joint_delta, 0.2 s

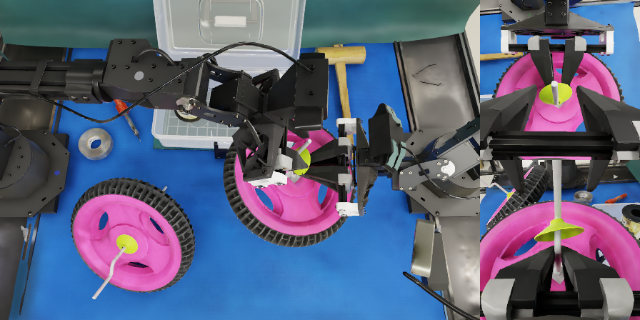R joints 28 -26 58 -110 34 126, -62 -117 230, 9 95 -29, 100 -10 -2, 3. L joints -7 17 -25 3 54 -2, -62 -110 310, -6 -68 -73, -100 10 -1, 41. Camera -266 -23 805, 35 1 -93, 0 -100 -1

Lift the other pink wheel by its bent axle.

R496538522363563627497 L501498500499498502499
